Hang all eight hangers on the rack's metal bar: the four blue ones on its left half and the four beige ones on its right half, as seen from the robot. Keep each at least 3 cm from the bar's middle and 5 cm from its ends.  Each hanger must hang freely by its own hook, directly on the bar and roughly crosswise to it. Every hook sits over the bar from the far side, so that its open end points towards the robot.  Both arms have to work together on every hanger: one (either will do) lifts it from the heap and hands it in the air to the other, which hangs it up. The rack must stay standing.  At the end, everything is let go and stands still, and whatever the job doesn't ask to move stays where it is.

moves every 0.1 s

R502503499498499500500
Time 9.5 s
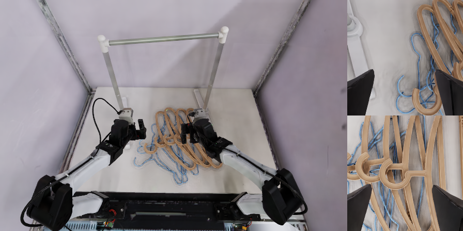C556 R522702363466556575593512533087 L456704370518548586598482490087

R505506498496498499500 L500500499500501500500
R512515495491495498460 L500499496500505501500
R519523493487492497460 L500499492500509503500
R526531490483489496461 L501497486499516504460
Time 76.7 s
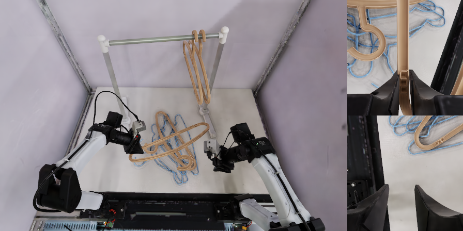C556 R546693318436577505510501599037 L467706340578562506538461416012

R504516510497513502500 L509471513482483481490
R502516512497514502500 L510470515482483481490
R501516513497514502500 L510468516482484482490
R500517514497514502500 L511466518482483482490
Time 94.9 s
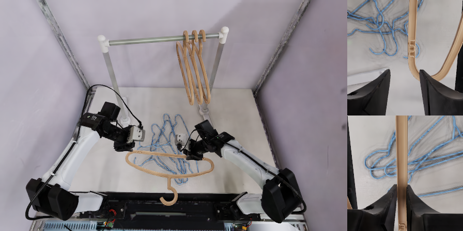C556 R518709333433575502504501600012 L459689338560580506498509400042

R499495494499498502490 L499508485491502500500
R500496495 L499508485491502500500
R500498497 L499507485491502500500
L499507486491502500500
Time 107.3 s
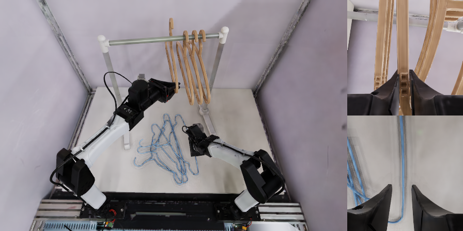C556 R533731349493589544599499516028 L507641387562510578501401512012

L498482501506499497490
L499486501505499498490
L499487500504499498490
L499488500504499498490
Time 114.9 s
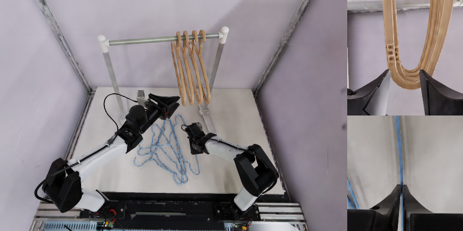C556 R533734352495590543599497517003 L506650372562496578500400495042

R494465496501492501498 L483524479503507512500
R489464495502486502498 L484522477506510515535
R487467491503480501498 L485523475508513518535
R484467488503474500498 L481533471509515523525
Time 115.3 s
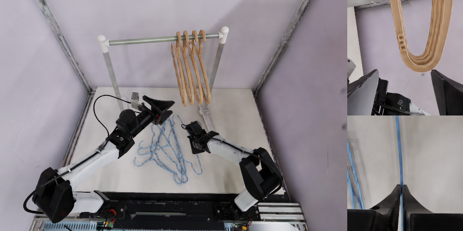C556 R533729351492591542596496527003 L500653365568497573511402486075

R481466487504471500498 L479537469509516525500
R479466487505469500498 L481537466510518526500
R479466487505468501498 L482538465510519526500
R480467487505467501498 L481541466509519527500
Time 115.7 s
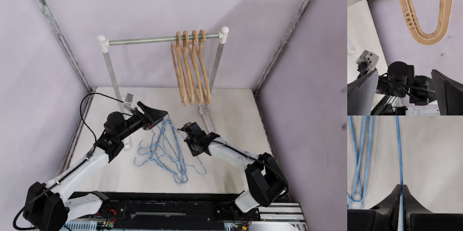C556 R529724347483590540586494551003 L492657358576502564527408471076

R480467487505467501498 L481543465509519527500
R480467487505467501498 L480544464508519527500
R480468486504467501498 L480546463508520527500
R481468486504466501498 L479546463507520527500
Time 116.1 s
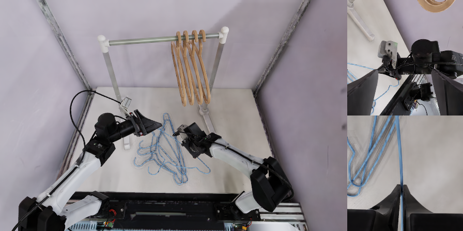C556 R526720344475590535568491572003 L485663350583512554542422454076

R481469485504466501498 L478547463507520527500
R482470484504466501498 L478546463506519526500
R482471483504466501498 L477543462507519526500
R482471483504466501498 L476540462507520525500
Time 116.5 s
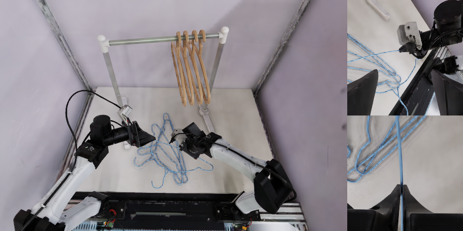C556 R524717341468590528545488589003 L478673341585527545551439440076

R482471483504466502498 L476537462507520525500
R482470483504466503498 L475533462508520524500
R482468483504466504498 L476530461508520523500
R482466484504467506498 L475530460508520523500
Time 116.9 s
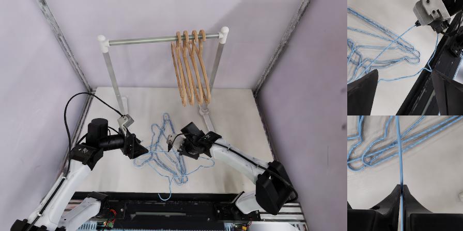C556 R521713338463591520518486597003 L471681334583542536553459426076

R481465485503468508498 L475529460508520522500
R483467486502473508498 L474530461508519522500
R485470487501478508498 L474529462507518522500
R488475489501484507498 L480523471504513517500
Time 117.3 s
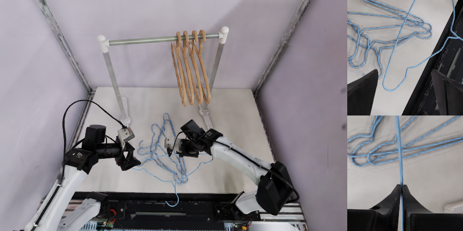C556 R517709337456589512497485599003 L464687325579554530546480414076

R491479490500489506498 L481523474503512516500
R492481491500493506498 L482522476501510515500
R492481492500495506498 L483521476501510514500
R492481493500496506498 L486519478499508512500
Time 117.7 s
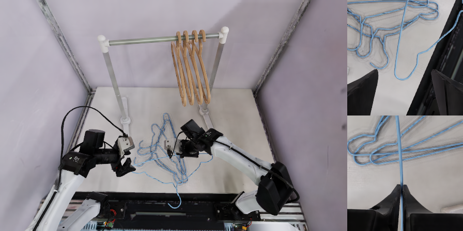C556 R517708336455589510492485599003 L460690321574561528540494409076

R493481493500496505498 L488519480498507510500
R493481493500496505498 L489519481496505509500
R493482493500496505498 L490519481495505508500
R493482494501496506498 L491520480494505508500
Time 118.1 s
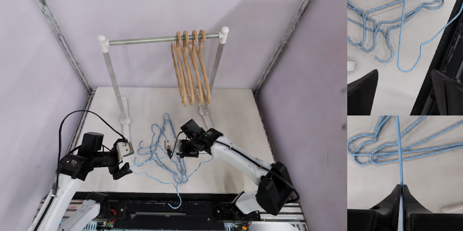C556 R517708336455589510491485598003 L457691319570565529537502407076

R493482494500497506498 L492521480494505507500
R493482494500497506498 L494520482493504506500
R493482494500497506498 L494519483493504505500
R493482494500497505498 L495518483492503505500
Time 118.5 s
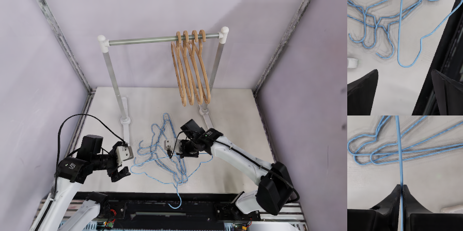C556 R517708336455589510491485598003 L455692318568567530534507406076

R493482494500497505498 L496516484492503504500
R493482494501497505498 L497516485491502503500
R493482494501497505498 L497515486491502502500
R493482494501497505498 L498514486491501502500
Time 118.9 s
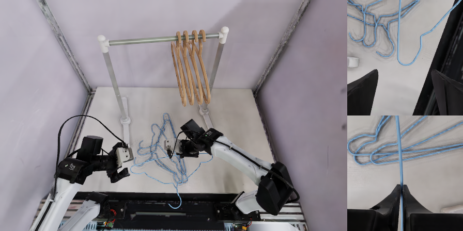C556 R517708336455589509491485598003 L455693317568567530533508406076

R493482494500497505498 L498514486490501502500
R493482494500497505498 L498514486490501502500
R494484495500497505498 L499514486490501501500
R495486495500498505498 L499513487490501501500
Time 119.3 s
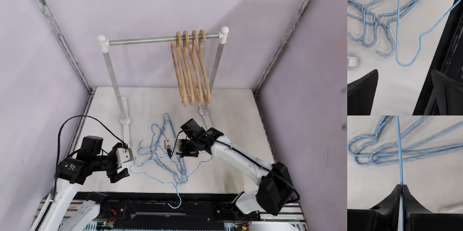C556 R516707336454588509491485598003 L455693317567568529533509406076

R496487495500498504498 L499513487490501501500
R495487494500498504498 L499513487490501501500
R495488494500498504498 L499513487490501501500
R496488494500498504498 L499513487490501501500
R496488495500498504498 L499512488491501501500
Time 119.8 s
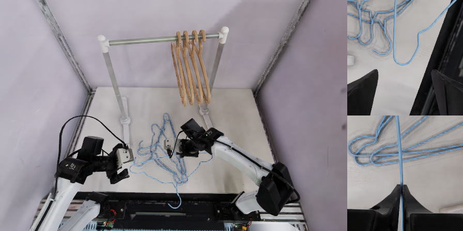C556 R516707336454588510491485598003 L454695315567570526532505405076

R496488495500498504498 L500508491494501500500
R496489494500498504498 L501504494497501500500
R495489494500498504498 L502501497
R495489494500498504498 L502500498
R496489495500498504498 L501500498
R496489495500498504498 L501500498
R496489495500498504498 L501500498
R495489494500498504498 L502500498
R495489494500498504498 L502500498
R496489494500498504498 L501500499
R496489495500498504498 L501500499
R496490495500498504498
R496490494500498503498 L501499499
R495490494500498503498 L501499499
R496490495500498503498 L502504501
R496490495500498503498 L504508504499499500500
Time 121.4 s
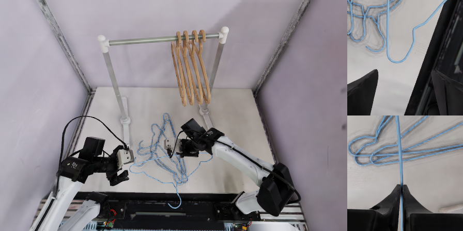C556 R516706336454588510491484598003 L454697314566572523532501405076

R496490495500498503498 L509515507499500499500
R496490495500498504498 L514519512501500498500
R496490495500498504498 L518523516502499497500
R496490495500498503498 L522523519503498496500
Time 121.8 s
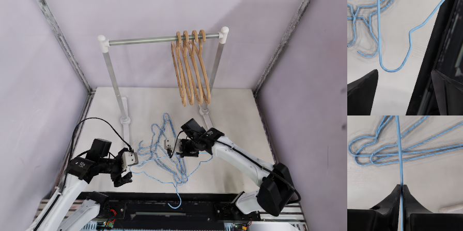C556 R516706336454588510491484598003 L457705314567572518528498404076

R496490495500498503498 L523519520504497496500
R496490495500498503498 L524515521505497497500
R496490495500498503498 L520508520505496497500
R496490495500498504498 L516503518505495497500
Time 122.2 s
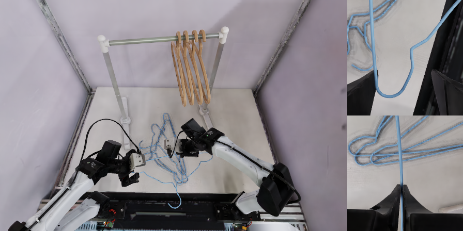C556 R516706336454588510491484598003 L463712316568572517526498403076

R496490495500498504498 L510499516504494497460
R496490495500498503498 L506497512503495498460
R496490495500498503498 L504496510503496498460
R496490497500499504498 L505495507502497497460
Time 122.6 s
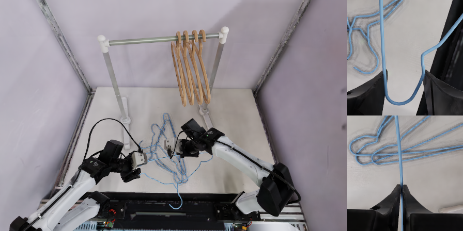C556 R516706335454588509490485598003 L464713317567572518528499404049

R496490497500499504498 L505495507502497497460
R495490497500499504498 L505495507502497497460
R495490496500499504526 L505495507502497497490
R495490496500499504526 L505495507502497497490
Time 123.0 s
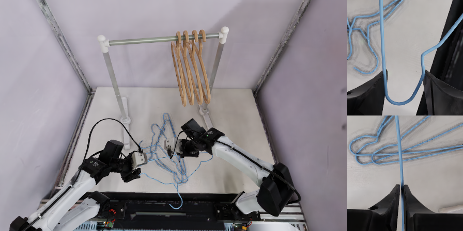C556 R516706335454588509490485598016 L464713318567571519528499404049

R496487496500499504522 L504495507502497497490
R497485495500499504500 L502497504
R503475494500499504500 L500498502
R508466493500499504500
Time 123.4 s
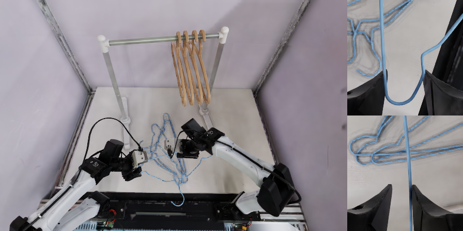C556 R517705335453588509490484598028 L465712319569570521530499405049

R514454492499502505500 L499498502
R520450491498504506500 L499498502500499499490
R519456490497504505500 L499498502
R524460489495506506500 L498495506497496496490
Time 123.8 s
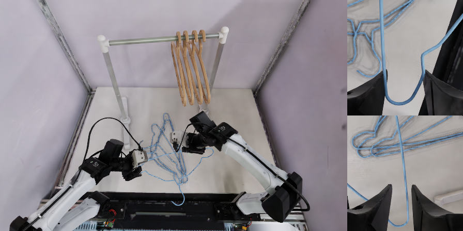C556 R521692336450585514496482598028 L466712319569569521531499405049

R527463487493508507500 L497493509494494494490
R522471488493507506500 L498492509494494493490
R522476488494508507500 L500486511492493489490
R522483487494508508500 L502480514491491485490
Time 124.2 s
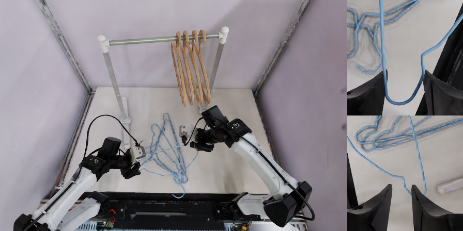C556 R529684336447584516505485599028 L463713322569569522540490409049

R523491490494509508500 L501474520489487481490
R521497491494510508500 L501470522489486479490
R513507490493508507500 L503468522489487478490
R508512491493507506500 L503467521488487478490
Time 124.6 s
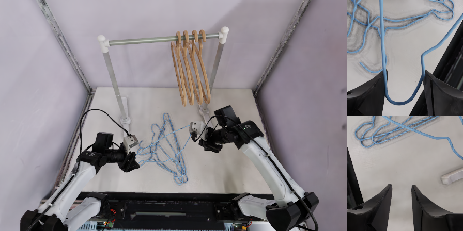C556 R536684336445582519516488598028 L461710328574561527553471420049

R502513494494507506500 L504467521488487478490
R498512498496507507500 L504466522488487478490
R495511501497508507500 L504465523488486478490
R493511503498509506500 L504464524488486478490
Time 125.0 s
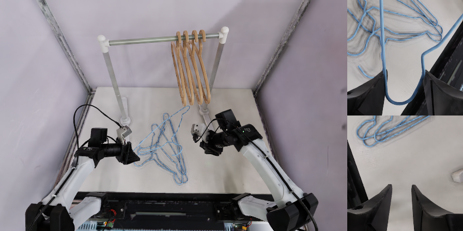C556 R538690335446582519523493597028 L461705334578553532559451436049

R490511504498509506500 L504462526488485478490
R488512505499509505500 L505461527488485478490
R487513506499509504500 L506459529488485479490
R485513506500509503500 L506458530489485479490
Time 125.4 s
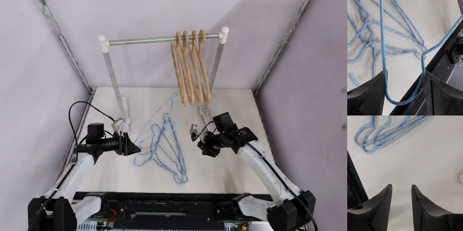C556 R536695336445581521530496595028 L462699341581545539559432456049

R484514507500509503500 L507457532489484480490
R483515507499510502500 L508456534489484480490
R481516508499511502500 L509454536488483480490
R480518509498511501500 L510454539488482481490
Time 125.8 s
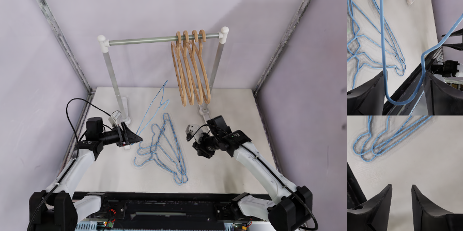C556 R531700336447581523536497593028 L464691349581537546551417477049

R479520509498511501500 L512453540488482482490
R478520509498512500500 L513453541488481483490
R477520509498512500500 L513452542488480483490
R475519509498513500500 L513452543489479483490
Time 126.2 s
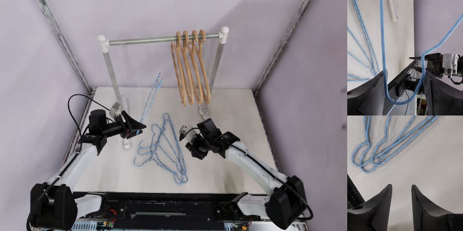C556 R526706338450583525543499590028 L469682359578533553539408499049

R482514508499511501500 L509462534493484488490
R481515507499511500500 L509462534493484488490
R479516507499512500500 L509461535493483488490
R480514506499510500500 L508464530495486490490
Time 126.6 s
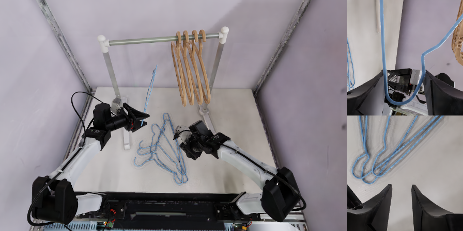C556 R520712339454585527550500586028 L473675367574531560527405516049

R476517506498511499500 L509461532495485488490
R473517508499513499500 L509459534494483487490
R476512507500512500500 L507464529496486489490
R470512510500513500500 L507462529497486489490
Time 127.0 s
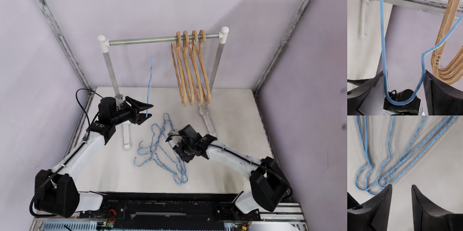C556 R515720338461588525556501583028 L478668374570530565514405528049

R466511513501516500500 L506461528496485488490
R466509514501514501500 L505463526497486490490
R463515511500515500500 L504460522496487491490
R464516512500516500500 L501460519495488493490
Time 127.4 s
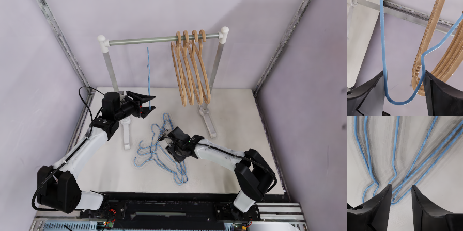C556 R507726339467591527565501576028 L481660380565527571501406535049

R469509512501514501500 L499467515496491495490
R474507510501512501500 L498467509497493498490
R481503508502510501500 L497468504497495500490
R485498508502508502500 L497462502498496502490
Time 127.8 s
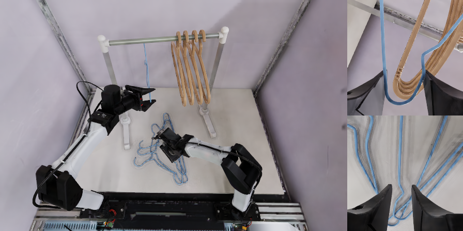C556 R501730341471591529571500570028 L481651383562528573495408539049

R489497506502506502500 L497457501500497502490
R492496504502504502500 L496458501503497502490
R493495504502503502500 L497465501505497502490
R493495504502503502500 L498471502505497502490
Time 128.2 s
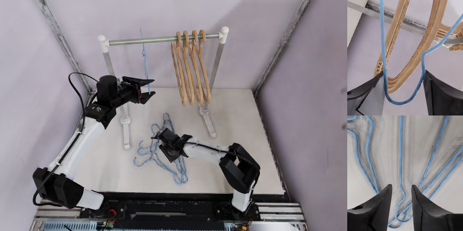C556 R500731341472591529573500568028 L481639383561525575494407536049

R493495504502503502500 L501474501507498502490
R493495504502502502500 L503475500508498502490
R493495504503502501500 L504477499509498502490
R493495504503502501500 L502478499508498502490
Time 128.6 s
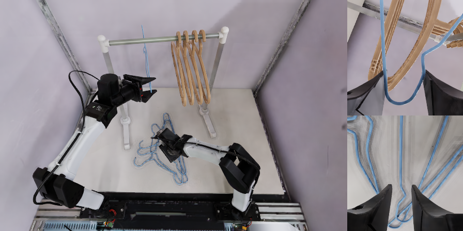C556 R500731341472591530573500568028 L483637382561524575494406535049

R493495504503502501500 L502479499508498502490
R493495504502502502500 L502480498509499502490
R493495504502502502500 L503483497508499502490
R493495504502502502500 L503484497508500502490
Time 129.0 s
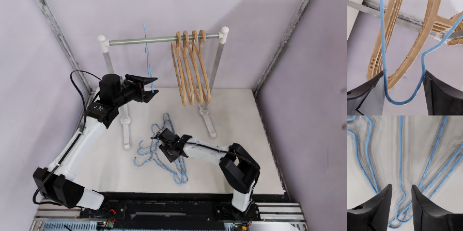C556 R500731342473591530573500568028 L485636381562524575495406534049

R493495504502502502500 L502484497508499502490
R493495504502502502500 L500484498508499502490
R493495504502502502500 L499485498508499502490
R493495504502502502500 L497485499508499502490
